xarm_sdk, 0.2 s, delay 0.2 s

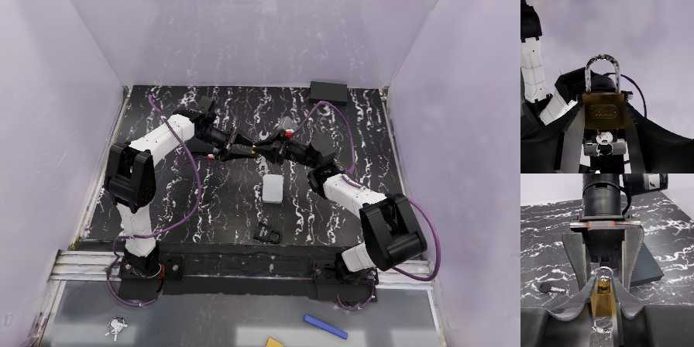R 320 -24 231, 31 95 4, 95 -32 5, 14. L 327 -7 191, -22 -86 -46, 96 -28 6, 36. Camera -130 -46 929, 46 1 -89, 2 -100 0
right.set_servo_cartesian([320.0, -24.1, 230.7, 52.5, -86.5, -160.9])
right.set_gripper_position(126)
left.set_servo_cartesian([327.4, -7.4, 190.8, 173.0, 62.3, 67.7])
left.set_gripper_position(334)

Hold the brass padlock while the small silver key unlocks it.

right.set_servo_cartesian([319.6, -19.9, 255.9, 45.5, -83.6, -152.8])
right.set_gripper_position(0)
left.set_servo_cartesian([328.3, -7.3, 188.3, 172.4, 61.9, 66.8])
left.set_gripper_position(0)
